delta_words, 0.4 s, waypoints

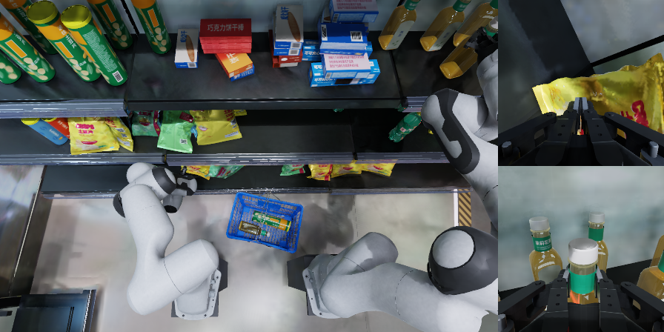R 644 572 604, 30 26 92, 95 0 -31, 24. L -379 1497 566, 3 54 84, 43 -77 47, 1. Camera 1150, 0 93 36, 100 0 0

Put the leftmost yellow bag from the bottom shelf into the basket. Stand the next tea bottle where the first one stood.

R close 19 L right 84 up 21 near 20 ccw 2 tipright 14 close 1
